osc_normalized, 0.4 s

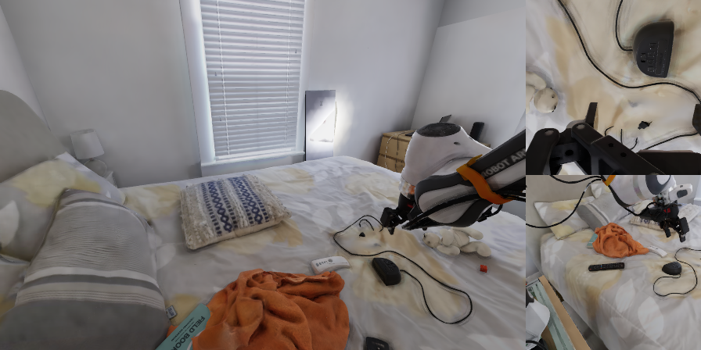R 640 -146 192, 18 -28 -94, 38 91 -20, 88. Camera 281 422 600, 88 -28 -38, -32 -95 -2

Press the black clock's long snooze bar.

done
